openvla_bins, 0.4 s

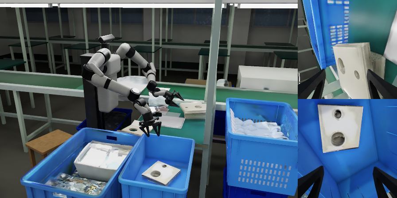R 25 201 1480, 29 95 13, 77 -15 -62, 70. L 229 29 1893, 85 53 -2, -48 78 41, 60. Camera 812, 0 -94 -34

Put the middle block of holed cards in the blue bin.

129 127 127 127 128 128 198 127 136 133 128 128 128 171
